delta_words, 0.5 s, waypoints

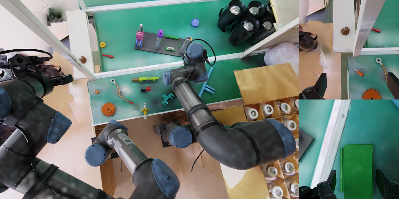R 339 891 367, 23 97 11, 45 0 -90, 61. L -333 586 175, -6 88 47, 99 -2 17, 88. Camera 994, 8 99 15, 100 -8 0

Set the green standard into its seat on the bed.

R down 1 tipaway 0 close 56
